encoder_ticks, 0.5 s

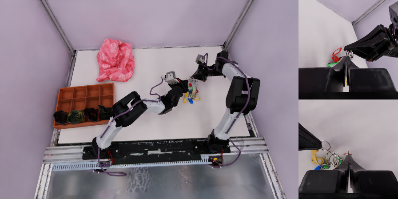R joints -10 109 77 -38 -58 -66, 415 -248 104, 32 81 -49, 93 -37 0, 2. L joints -61 129 78 46 -36 -49, 367 -192 129, 91 -42 -6, -25 -65 72, 2. Camera -177 47 947, 47 -2 -89, -5 -100 0
1934,3288,2927,1614,1385,1293,2,1358,3516,2939,2576,1639,1493,2

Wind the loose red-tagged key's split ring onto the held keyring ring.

1955,3241,2880,1618,1374,1302,0,1346,3551,2946,2556,1628,1486,0
